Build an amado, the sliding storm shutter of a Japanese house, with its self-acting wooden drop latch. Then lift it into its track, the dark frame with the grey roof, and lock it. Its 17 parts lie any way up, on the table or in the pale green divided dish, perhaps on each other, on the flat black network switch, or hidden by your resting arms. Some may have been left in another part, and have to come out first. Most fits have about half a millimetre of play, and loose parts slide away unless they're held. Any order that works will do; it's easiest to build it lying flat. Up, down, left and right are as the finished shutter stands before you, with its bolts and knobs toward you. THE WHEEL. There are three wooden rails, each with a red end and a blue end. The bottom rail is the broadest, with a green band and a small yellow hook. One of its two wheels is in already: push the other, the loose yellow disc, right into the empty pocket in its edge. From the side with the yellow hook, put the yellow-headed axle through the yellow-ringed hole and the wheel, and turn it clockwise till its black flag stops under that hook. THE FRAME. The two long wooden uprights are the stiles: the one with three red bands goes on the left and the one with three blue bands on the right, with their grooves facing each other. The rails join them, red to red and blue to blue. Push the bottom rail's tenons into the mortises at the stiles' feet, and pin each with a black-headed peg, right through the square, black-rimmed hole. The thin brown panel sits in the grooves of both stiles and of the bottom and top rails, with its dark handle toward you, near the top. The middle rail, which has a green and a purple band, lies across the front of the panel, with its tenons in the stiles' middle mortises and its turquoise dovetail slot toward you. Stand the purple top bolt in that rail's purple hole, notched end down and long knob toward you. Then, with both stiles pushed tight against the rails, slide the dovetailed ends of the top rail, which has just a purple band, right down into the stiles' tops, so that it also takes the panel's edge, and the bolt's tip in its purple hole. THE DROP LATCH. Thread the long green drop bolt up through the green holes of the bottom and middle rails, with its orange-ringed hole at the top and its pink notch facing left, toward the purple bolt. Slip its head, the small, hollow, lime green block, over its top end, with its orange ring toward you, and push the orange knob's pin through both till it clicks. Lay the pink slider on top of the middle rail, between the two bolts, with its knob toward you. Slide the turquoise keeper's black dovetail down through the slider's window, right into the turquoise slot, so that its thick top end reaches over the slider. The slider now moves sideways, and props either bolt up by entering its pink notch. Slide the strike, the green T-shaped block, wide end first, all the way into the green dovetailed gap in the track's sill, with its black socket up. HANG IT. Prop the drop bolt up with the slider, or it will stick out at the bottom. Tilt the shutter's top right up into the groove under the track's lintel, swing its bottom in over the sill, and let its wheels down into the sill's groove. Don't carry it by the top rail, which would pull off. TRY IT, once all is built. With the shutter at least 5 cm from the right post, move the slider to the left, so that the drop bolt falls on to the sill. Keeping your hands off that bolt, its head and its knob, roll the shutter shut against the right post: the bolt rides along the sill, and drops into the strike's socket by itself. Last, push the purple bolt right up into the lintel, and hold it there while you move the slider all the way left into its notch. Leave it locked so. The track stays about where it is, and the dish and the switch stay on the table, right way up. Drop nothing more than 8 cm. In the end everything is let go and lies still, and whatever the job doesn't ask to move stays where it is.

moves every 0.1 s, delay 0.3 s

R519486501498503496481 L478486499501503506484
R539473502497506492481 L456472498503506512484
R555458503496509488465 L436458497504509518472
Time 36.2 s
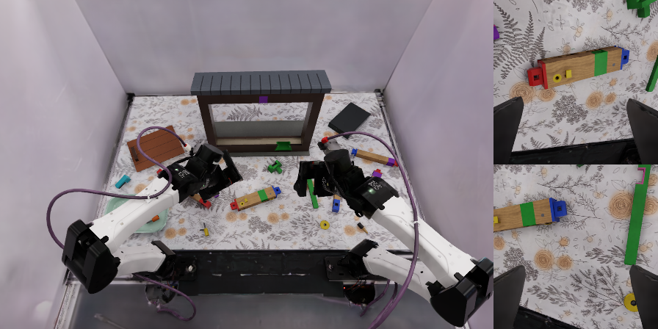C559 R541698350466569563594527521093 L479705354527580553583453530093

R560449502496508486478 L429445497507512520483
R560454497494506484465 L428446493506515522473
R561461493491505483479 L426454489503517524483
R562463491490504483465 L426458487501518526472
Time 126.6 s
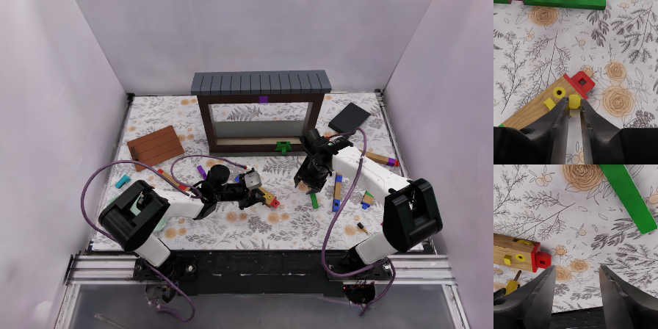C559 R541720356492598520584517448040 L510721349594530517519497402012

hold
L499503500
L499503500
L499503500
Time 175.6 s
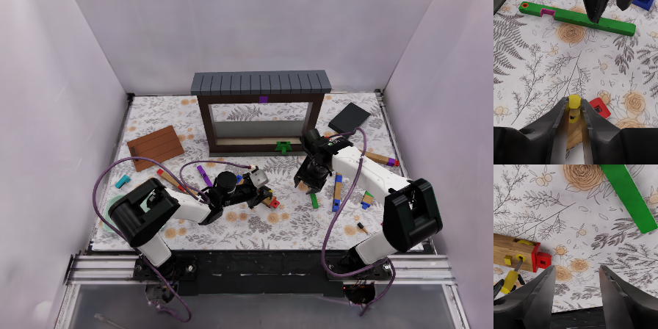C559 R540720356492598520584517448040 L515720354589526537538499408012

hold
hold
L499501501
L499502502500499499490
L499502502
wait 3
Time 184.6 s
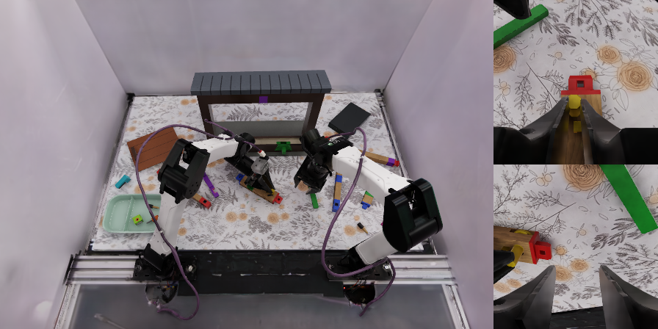C559 R540720356492598520584517448040 L517726356580527447444503417012

L497504494496501503490
L497504495496500503490
L497503497496500502490
L498503499
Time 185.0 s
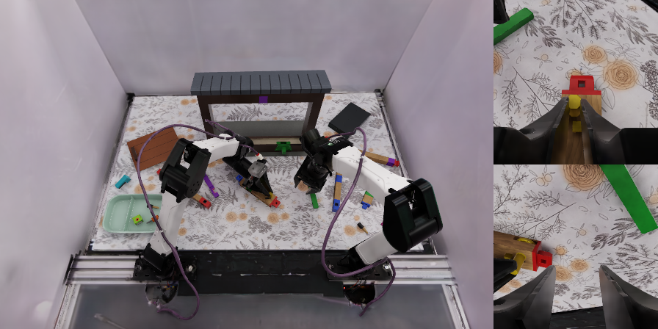C559 R540720356492598520584517448040 L515726353578526444441503419012

L499503499
L500503500
L500503500
L499503500
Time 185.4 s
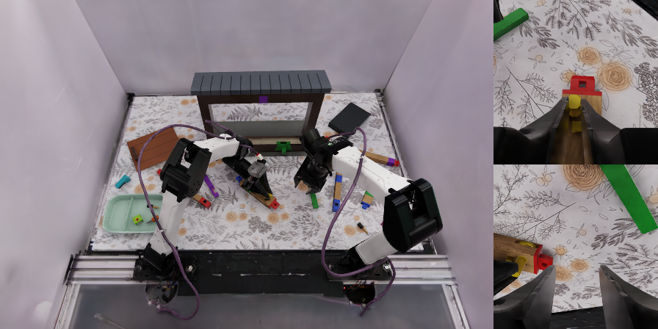C559 R540720356492598520584517448040 L514726352578525443441500420012

L499501501
L499499502500499500490
L499499502500499500528
L499499501500499500528
L500499500500500499526
L502494501
L503491502500499496500
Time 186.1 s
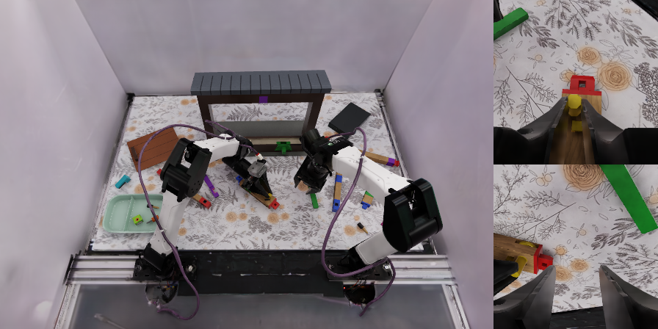C559 R540720356492598520584517448040 L514727352577526442440499420025

L504489504501499495500
L505489505502499495500
L505489505502499495500
L505489505502499495500
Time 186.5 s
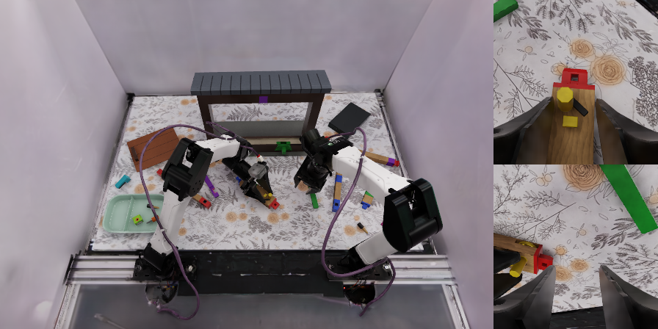C559 R540720356492598520584517448040 L513729351576527441440495420039

L505489504502499495500
L504490504502499496500
L504491504502499496500
L503492504502499497500
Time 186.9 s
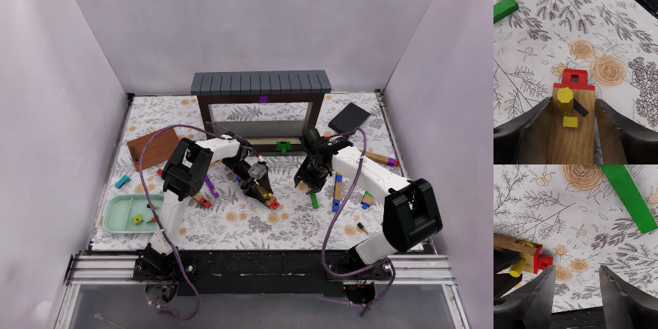C559 R540720356492598520584517448040 L513729351576526441440496420039

L502487504503499498500
L501482504
L497473502502499501500
L493468501500498504500
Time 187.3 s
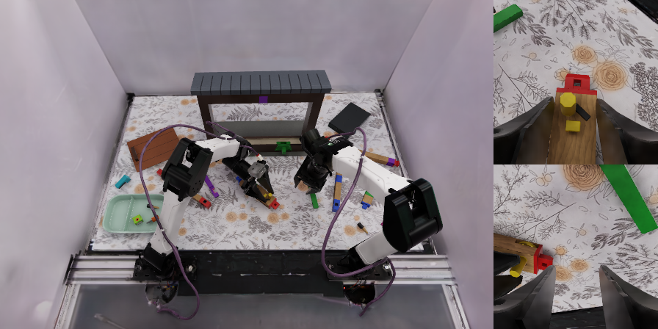C559 R540720356492598520584517448040 L514727351578524442441497420039

L471474498497491516500
L450482497495484527500
L432493496494477536500
L426502498494472541500
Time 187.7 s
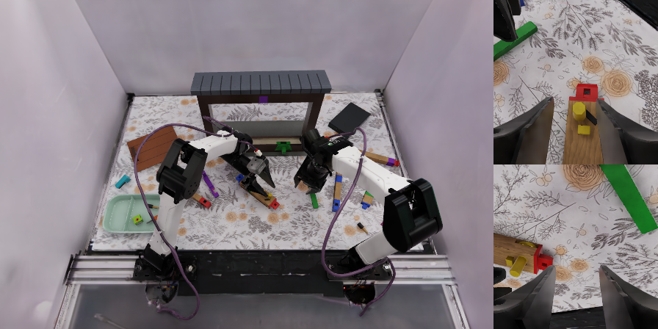C559 R540720356492598520584517448040 L514717353579525445442504418039

L426511500492466542500
L425516500491461543500
R483491499497488497500 L424517502490456540500
R466483497494475494500 L425515504491453538500
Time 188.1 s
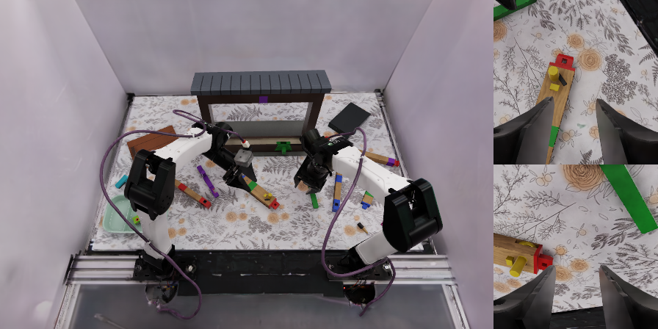C559 R540720356492598520584517448040 L495707352581545464464490407039

R448483497492463491500 L426514506492450534500
R443490494490456489500 L428514505492448531500
R447507488487454487500 L428514505493446528500
R451519487486453486500 L429512506494444525500
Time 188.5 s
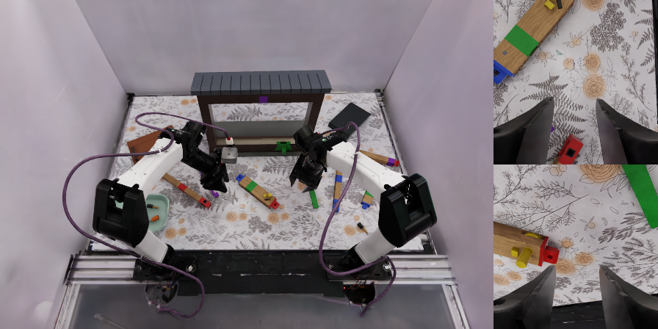C559 R534717358492598518589515458040 L477705352575565489502481402039

R471517487488465489500 L448514506495458519500
R490510488492478493500 L467517506495472514500
R505499490495490496500 L482519506495485510500
R508493495497495498500 L488521506495491508500
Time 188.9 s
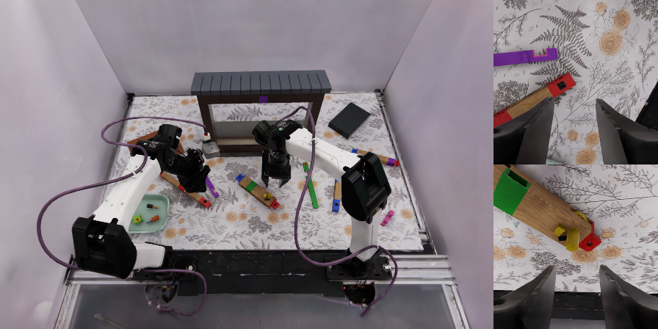C559 R513718359496600507600504499040 L458703352558579519550484415039

R505493497498497500500 L490519506496493507500
R503493499 L491519506496495506500
R502494500 L492517505497496505500
R500495500 L494510504499497504500
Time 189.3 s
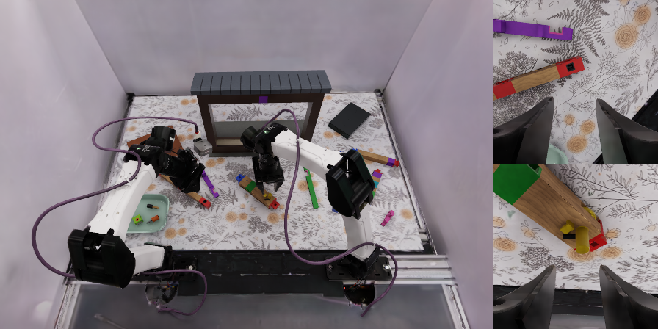C559 R511721356501600501599499512040 L454703352551582525562485423039

R499496500 L496503503
R499497499 L498499503
R499498500 L500498501
R499498500 L501498500
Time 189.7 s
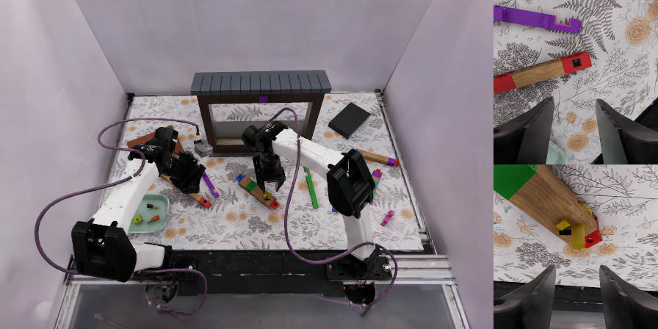C559 R512720356501600500599499514040 L452708353546586524566485427039

R499498500 L501498499
L501498499
L501498499
L501498499
L501498499
L501498499
L501498499
L501499499
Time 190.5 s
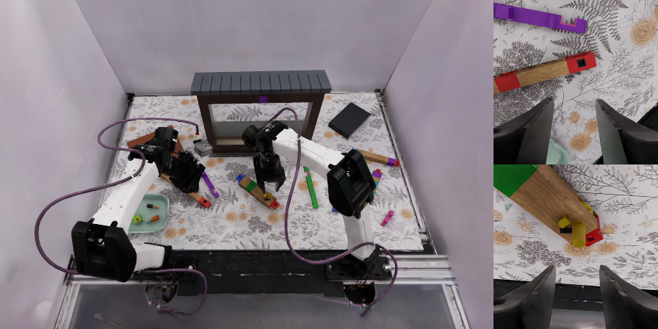C559 R512720355501600500599500514040 L452708354545586525567486427039

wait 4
R500510501
R501516501500498500500
R502521501
R502520500
R502518501
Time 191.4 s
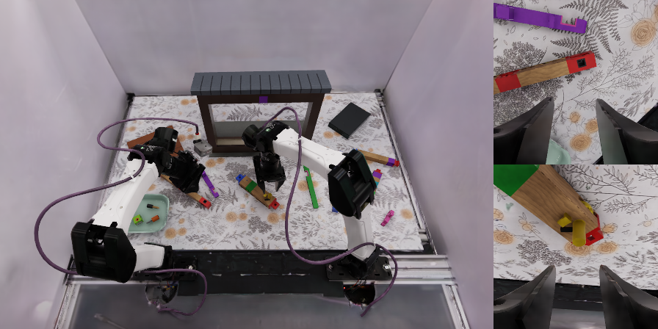C559 R512720355500600500599500514040 L452708354545586525567487427039

R502517501500498499500
R503519500499497498500
R503519500499497498500
R503519500499498498500
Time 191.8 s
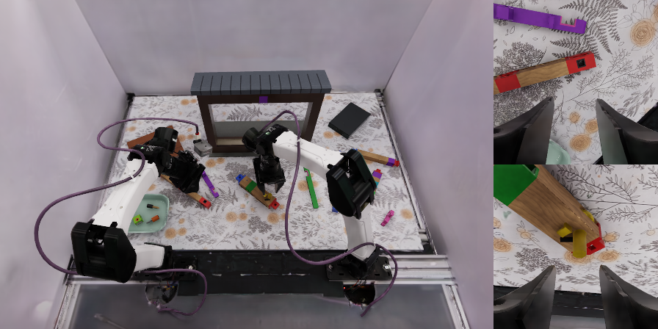C559 R512723356499600501599500514040 L452708354545586525567487427039

R504521499498498498500
R504520499498498497500
R504518499498498497500
R504516499498499497500
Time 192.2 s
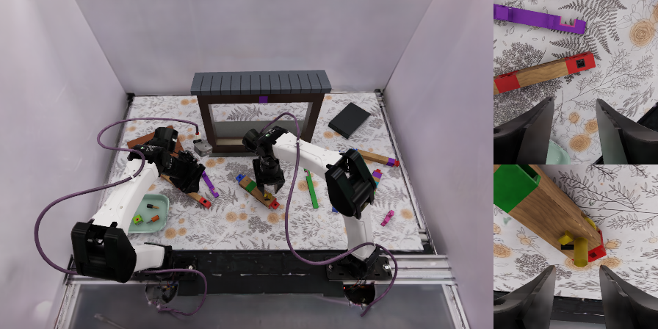C559 R512725356499600502599501515040 L452708354545586525567486427039

R505516498497499497500
R506516497497499497500
R506515497497499496500
R506515497497499496500
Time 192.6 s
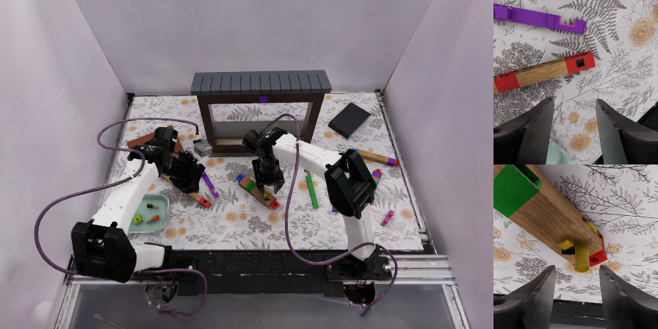C559 R511726356498600502599502516040 L452708353545586525567486427039

R505513498497499497500
R504512498497499497500
R503509499
R502503500
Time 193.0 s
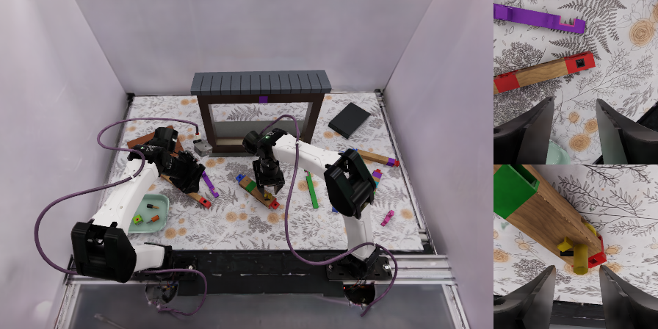C559 R512728356499600501599501516040 L452708353545586525567486427039

hold
R500498501
R499498501
R499498501
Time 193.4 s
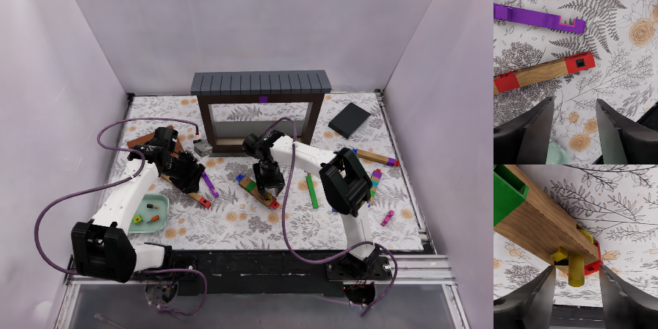C559 R513731355501600499599499517040 L452708353545586525567486427039

R499498501
R499498501
R499498501
R499498501
R499498501
R499498501
R499498501
R499498501
R499498501
R499498501
R499498501
R499498501
R499499501
R499499501
hold
R499499501500501500460
R499499501500501500460
R499499501500501500473
R500500500500500500489
R500500500500500500489
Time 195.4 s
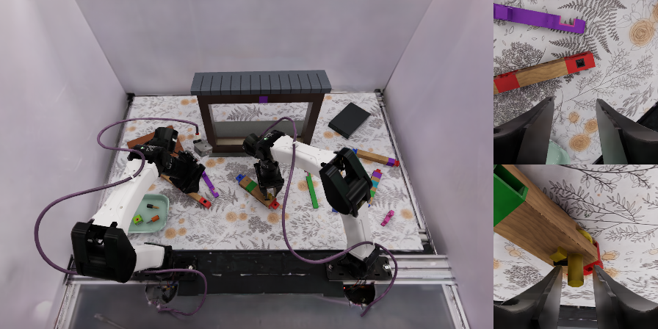C559 R513730356501600499599499517020 L452708353545586525567486427039

R500500500500500500489
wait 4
R501501501500510500490
R501503502501519500490
R502502501501528500490
R504502499500532500490
R505502498500534500490
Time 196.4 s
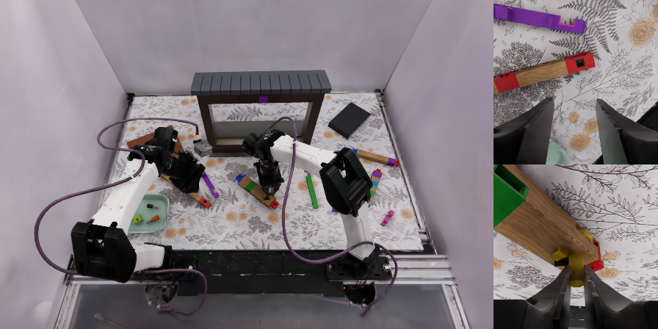C559 R513730356501600500599499512012 L452708353545586525567486427039

R505501497500535500490
R505501497500536500490
R505501497500537499490
R505501497500537499490
